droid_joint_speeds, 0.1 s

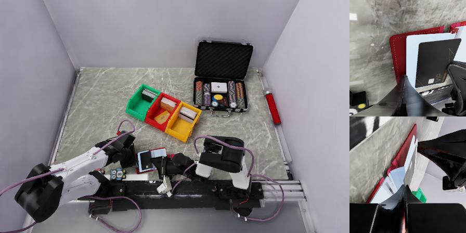R joints 71 115 24 64 -12 -101, 131 85 25, 9 90 -42, -7 43 90, 1. L joints -37 61 21 -30 6 -50, 123 164 18, 23 -29 -93, 19 -92 34, 0. Camera -178 11 960, 51 -3 -86, -1 -100 2

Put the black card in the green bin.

[0.02, 0.00, 0.00, 0.00, 0.02, 0.01, 1.00, 0.00, 0.00, 0.00, 0.00, 0.00, 0.00, 1.00]
